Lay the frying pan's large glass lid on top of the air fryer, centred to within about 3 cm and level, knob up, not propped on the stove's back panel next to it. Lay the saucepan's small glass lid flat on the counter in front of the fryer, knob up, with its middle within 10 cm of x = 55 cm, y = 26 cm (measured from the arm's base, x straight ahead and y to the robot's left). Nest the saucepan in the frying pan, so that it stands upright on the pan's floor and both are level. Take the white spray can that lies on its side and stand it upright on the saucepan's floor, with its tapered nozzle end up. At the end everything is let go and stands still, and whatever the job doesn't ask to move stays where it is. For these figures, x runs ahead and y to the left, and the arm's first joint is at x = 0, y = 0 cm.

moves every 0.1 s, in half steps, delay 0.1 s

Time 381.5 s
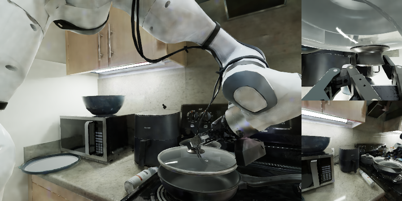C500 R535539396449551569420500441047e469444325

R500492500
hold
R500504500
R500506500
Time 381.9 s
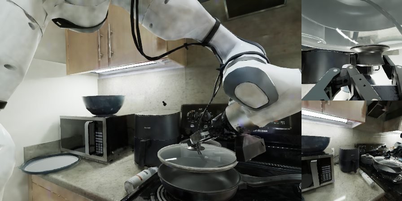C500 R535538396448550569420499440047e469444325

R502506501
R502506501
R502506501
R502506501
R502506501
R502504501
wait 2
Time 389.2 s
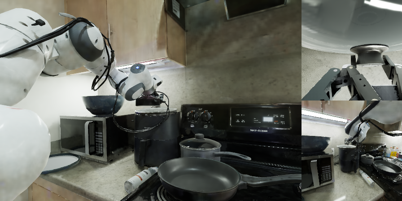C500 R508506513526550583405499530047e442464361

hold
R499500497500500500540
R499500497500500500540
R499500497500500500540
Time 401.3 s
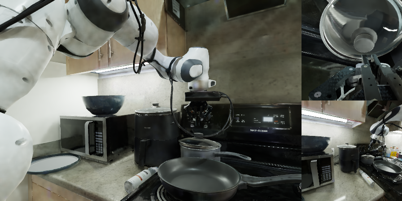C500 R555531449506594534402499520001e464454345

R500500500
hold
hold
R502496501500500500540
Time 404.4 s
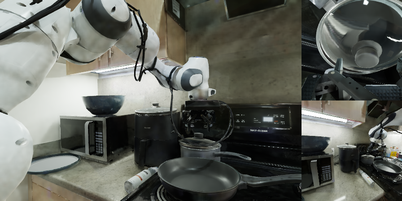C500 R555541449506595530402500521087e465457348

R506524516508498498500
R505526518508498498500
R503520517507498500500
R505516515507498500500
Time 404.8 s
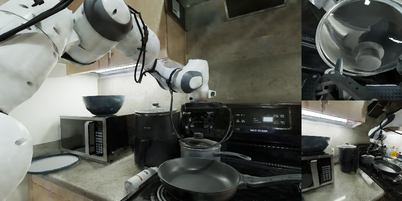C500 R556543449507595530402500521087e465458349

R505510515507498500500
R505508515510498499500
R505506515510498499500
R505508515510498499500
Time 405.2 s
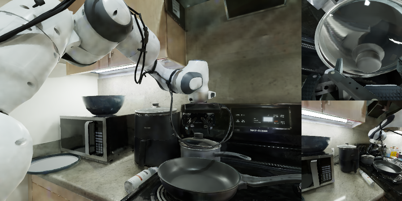C500 R556544450507595531402500521087e466458349

R503508509506498499500
R502508504
R501504503
hold
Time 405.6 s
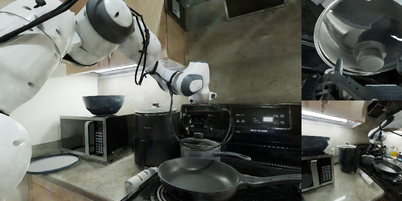C500 R556545451507594533402500521087e466459350

hold
hold
hold
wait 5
R497500493500500500486
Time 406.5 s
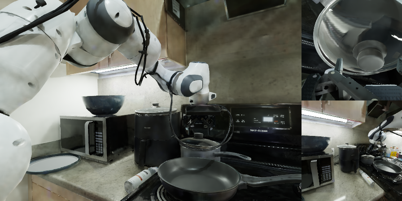C500 R556545451507594534402500520087e466459350

R498500489500500500486
R497500491500500500473
R497498491500500500484
R495494492502500501484
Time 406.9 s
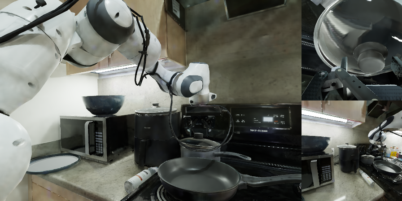C500 R557546451507594533402500520064e466459350

R495494492502500501494
R494492494
R494492494
R496494495
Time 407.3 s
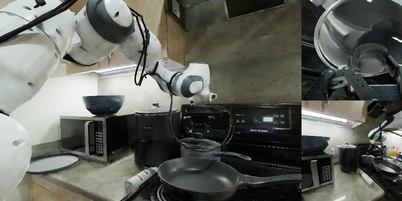C500 R557545450507594534402500520057e466459349

R495496497
hold
hold
hold
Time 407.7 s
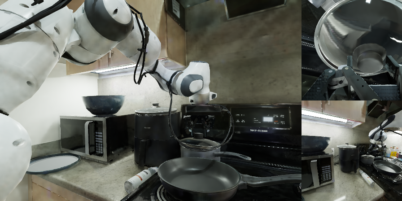C500 R556545449507594534402500520057e466458349

R501502503500500500460
R501500503500500500460
R502500501498500499460
R502500501498500499460
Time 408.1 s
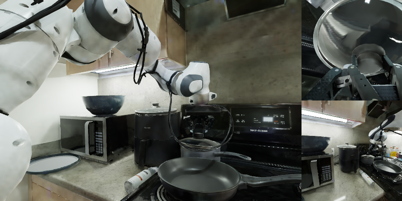C500 R556545450507594534402499520042e466458349

R502502501498498499460
R502502501498498499460
R502502501498500499460
hold
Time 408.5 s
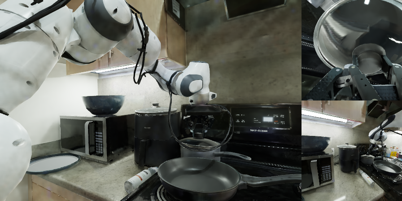C500 R556545450507594534402500520041e466458348

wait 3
R500486500
R498472496
R496454495
R494436491
R492416487
R491404485
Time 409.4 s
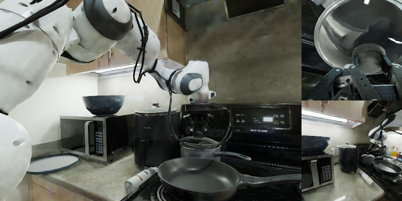C500 R555541450507594534402501518041e465456348

R493420486
R494442487
R497464491
R498478492
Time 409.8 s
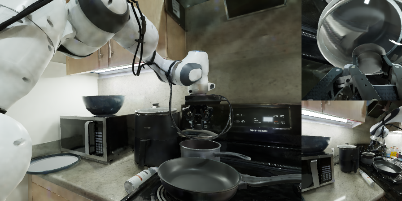C500 R555534449507594534402501518041e464454345

R498480492
R500480493
R499480494
R498482496
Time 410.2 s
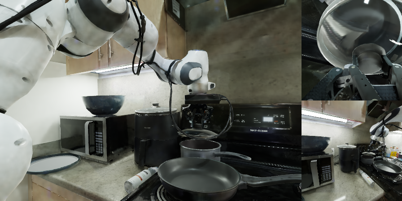C500 R555533448507594533402500520041e464454345

R499488497
R498494499
hold
hold
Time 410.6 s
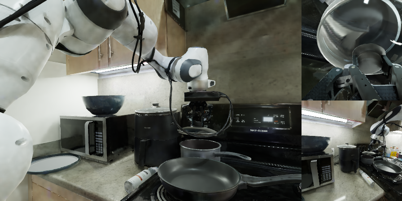C500 R554530448507594534402500520041e463453344

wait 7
R473506490500496500490
R445508478500492500490
R420508469500488500490
R432498472503490499490
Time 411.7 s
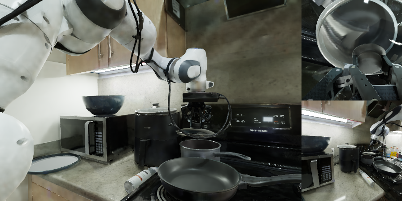C500 R550533447506595532402500519041e462451343

R425494468506488499490
R421492460506488499490
R410496455505486496490
R429496463505488496490
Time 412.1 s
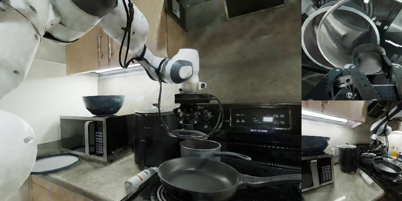C500 R541533444504595532401499515041e457446339

R423496464507486497490
R419496464506486499490
R409496460507484497490
R400496463507484497490
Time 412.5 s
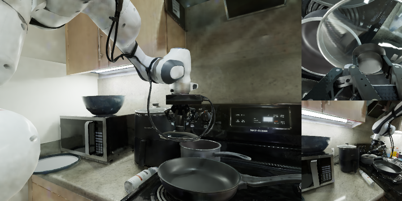C500 R529534439502595532401499510041e452441331

R393496466507484497490
R395496470507484497490
R397496475507486497490
R398496484507488497490
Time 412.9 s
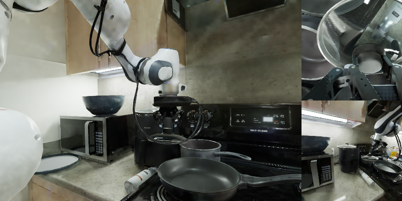C500 R516535436500595532400499503041e449437324

R402496489507490497490
R404498497507492497490
R404498504507492497490
R408498509507492497490
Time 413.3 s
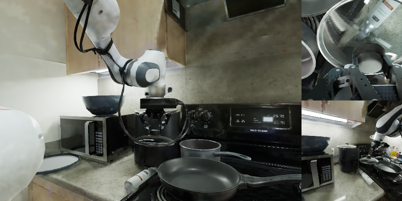C500 R501537435498595532400499497041e446435318

R408498516507492497490
R409500522506494499490
R409500526506494499490
R439496520507496497490
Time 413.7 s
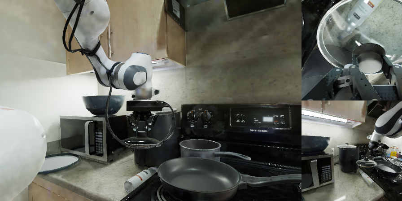C500 R484539438496595532400498492041e443434317

R441496521505496496490
R437498523505496496490
R424500529506496499490
R441498524506498499490
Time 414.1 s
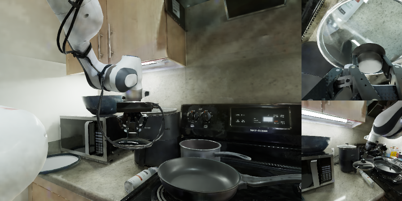C500 R474540441495595532401499489041e442434317

R438502526506498499490
R438506529507496497490
R430510533505496496490
R423520538505494496490
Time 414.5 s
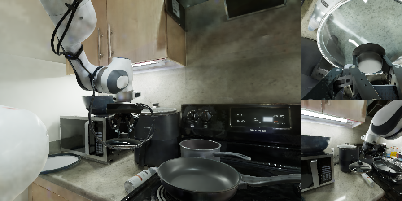C500 R463541444494595532401499486041e440434318

R420530541504496498490
R441528535506496499490
R452542533
R456552534506498499490
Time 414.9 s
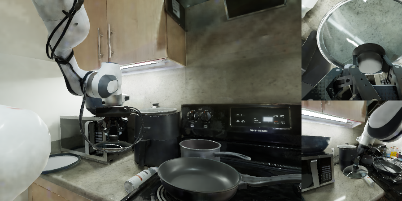C500 R452545447493595532402499482041e438435322

R464568529
R468582527
R481592521
R492598519
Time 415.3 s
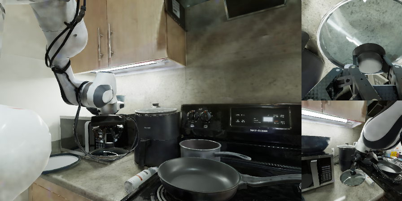C500 R447554449494595532402500481041e437437328

R499574516
R505566515
R506558513506498499490
R506550513507498500490
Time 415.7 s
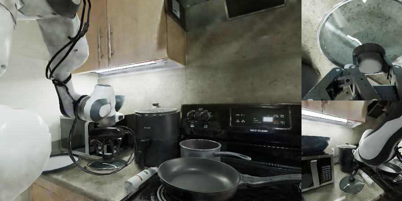C500 R446568449494595531401500483041e436441336

R507546514506498502490
R508540513506498502490
R508534513
R510526514506498499490
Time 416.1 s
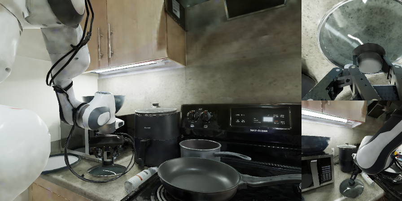C500 R445574449494595531402500482041e436443340

R507518514507498500490
R507516514506498502490
R507514514506498502490
R509516515
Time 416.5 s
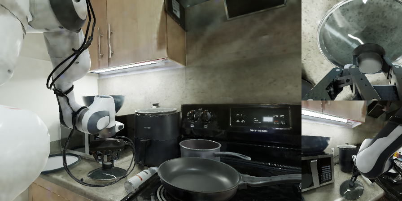C500 R445578449494595531402500482041e437445342

R509518515
R508514517
R507512514504500501540
R507510514504500501540
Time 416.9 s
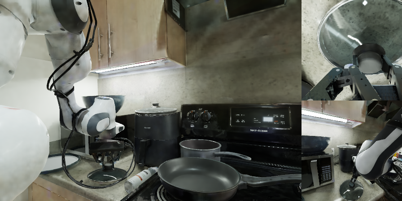C500 R446579449494594532402500482041e437446343

R508510513504500501540
R507510512504500501538
R506512509502500501529
R506514506502500501519
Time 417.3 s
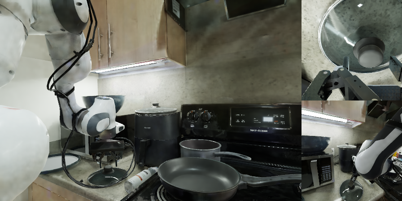C500 R446579450494594533402500482077e437446343

R506510506502498501510
R504506505
hold
hold
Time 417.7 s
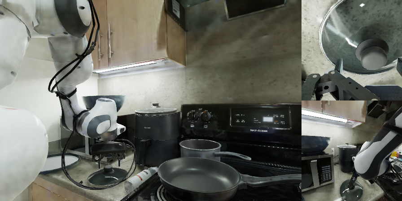C500 R447581451493594534402500482087e438447345

hold
R497498498
hold
hold
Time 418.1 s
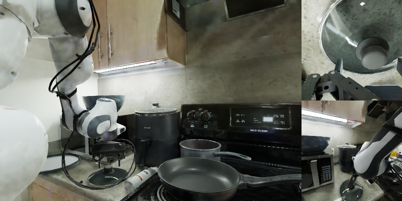C500 R447581451493594534402500481087e438447344

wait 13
R505462496500508500500
R508426495500514500500
R521400490497520501500
R530388479496522502500
R550394468495524504500
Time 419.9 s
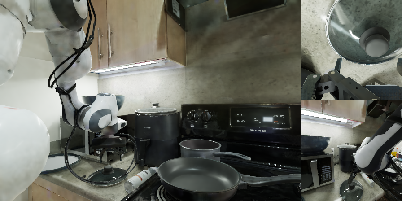C500 R450570453496593536401500488087e437443339

R568406458492524505500
R579426456492522505500
R581442457492520505500
R578454460492520505500
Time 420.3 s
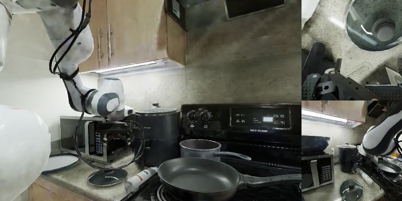C500 R461557449497593536400497498087e439438330

R580460462492518505500
R582462463492518505500
R583460464492518505500
R559470472493512503500
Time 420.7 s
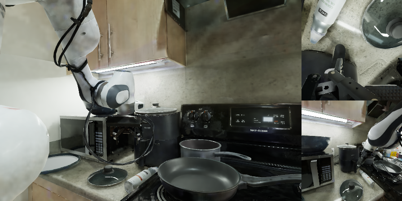C500 R473551444497594535400495506087e441436324

R561468476493512503500
R566466476493512503500
R579460475492514505500
R563468481493512503500
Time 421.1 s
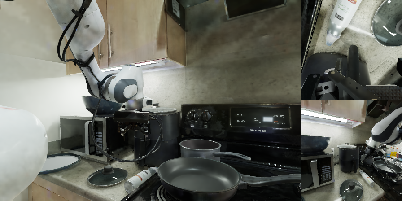C500 R482547440497594535401492512087e443435321

R567466482493512503500
R571464479493512503500
R582460477493512503500
R592460476493514503500
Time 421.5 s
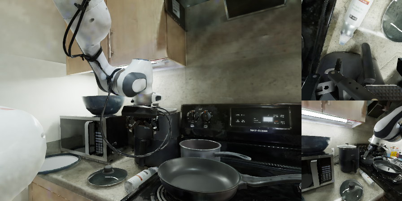C500 R492542437497594534402490519087e444435319

R596460477493514503500
R595464479493514503500
R597472482494514501462
R599478488496514499462
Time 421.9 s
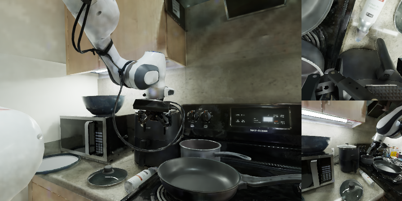C500 R506536433498594534404489526084e446435318

R598486492494514498465
R601496499494514498476
R607502505494516498486
R607508508494516498500
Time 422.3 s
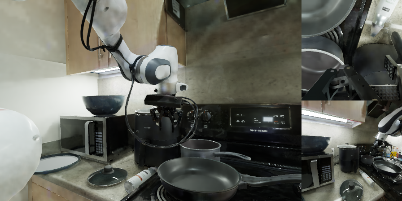C500 R517534431501594535406489533051e448435319

R609512512494516498500
R610516515493516496500
R611520517493516496500
R611522520493516496500
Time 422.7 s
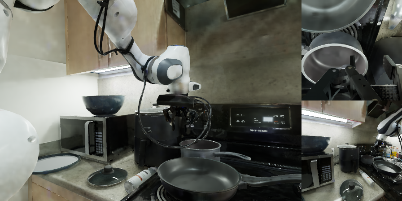C500 R533534430507594534409492541049e452438325

R613522521493518496500
R614522519494518494500
R614522519493518496500
R614520519493520496500
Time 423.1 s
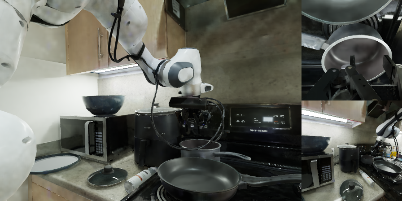C500 R546536431511594533412494547049e456442331

R608520521493520496500
R585518520495516497500
R571516520494514498500
R562514519496514499500
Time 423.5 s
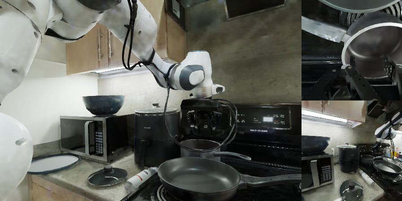C500 R561539432517594531415498553049e461447338

R558512517496514499500
R553510513496512499500
R547512512496510499500
R540510512494510501500
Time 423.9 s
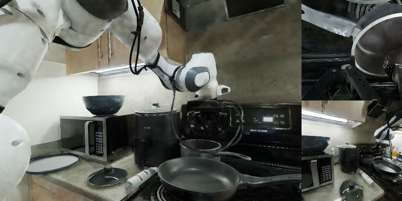C500 R566539432519593531417499556049e464450341

R536510511494510501500
R533510512494510501500
R531510511496510499500
R529510510496508499500
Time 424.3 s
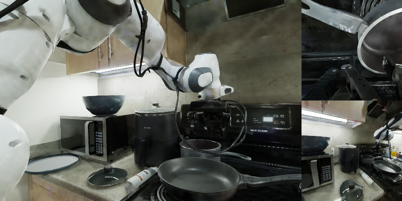C500 R570540433520593530419499558049e466452342

R525508509496508502500
R521508509496506502500
R514506507496506502500
R512506508496506502500
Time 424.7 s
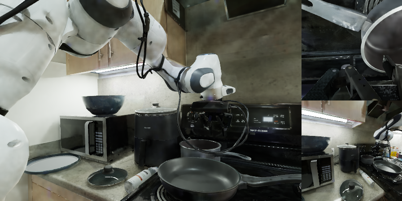C500 R572540433521593529419500559049e467454343

R509506508496506502500
R509508508496506502500
R510506507
R509506504
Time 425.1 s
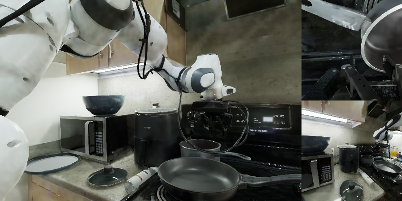C500 R573541434520594528420499560049e467455344

R506502502
hold
hold
R498498496
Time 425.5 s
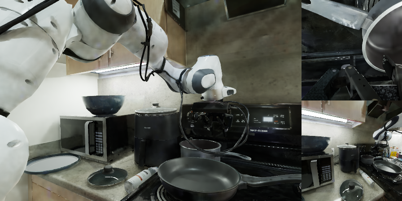C500 R574541435521594528421499561049e468456345

R498498496
R498500496
R498500496
R498500496
R497500498
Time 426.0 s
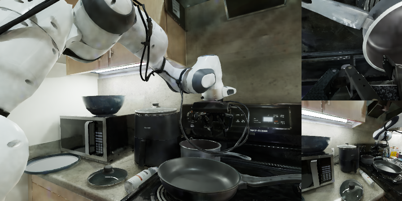C500 R574541434521594527421500561049e468456346

R497498498
R497498498
R501524503
R505550510
R509570515
R515582522
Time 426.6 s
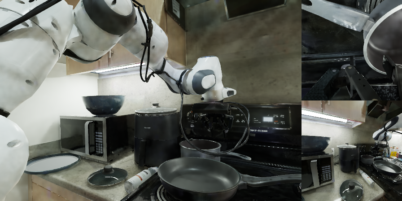C500 R574544434520594526421500561049e468457346

R520578528
R522570531507500497500
R526558534508500498500
R525550535508498498500
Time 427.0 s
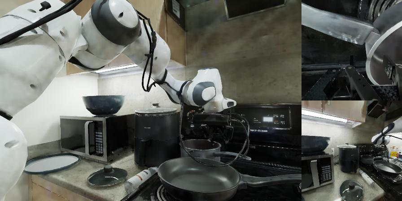C500 R575556435520595524421501561049e471462350

R521532530508498498478
R519518526508498498478
R515506524508498498481
R513502520508498498492
